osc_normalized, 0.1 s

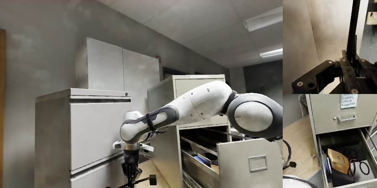R 609 103 219, 3 5 -100, -100 0 -3, 13. Camera 56 522 591, 73 -68 8, -68 -73 -5

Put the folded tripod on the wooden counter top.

[0.002, -0.003, -0.175, 0.005, 0.015, -0.005, 1.00]
